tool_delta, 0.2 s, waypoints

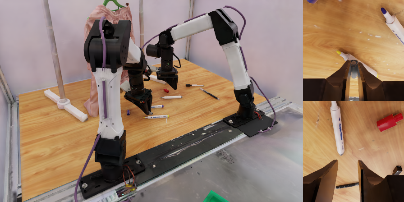R 108 468 913, 1 100 -2, -7 2 100, 31. L -23 498 734, 6 99 15, 54 -16 83, 11. Camera 532, 0 52 85, 100 0 0

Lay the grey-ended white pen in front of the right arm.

R516492501497501502501 L507519480479501495489
